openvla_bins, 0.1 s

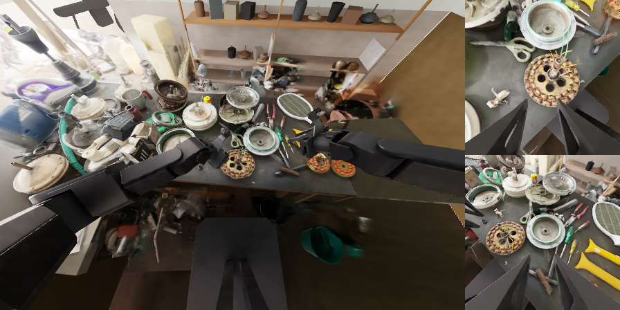R 228 -58 479, -44 -21 87, 81 -51 29, 40. L -40 5 544, 41 12 90, 70 60 -39, 48. Base. Camera 600, 0 -50 -86

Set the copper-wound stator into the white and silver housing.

128 128 128 128 128 128 103 132 128 127 129 130 129 127 128 128 128
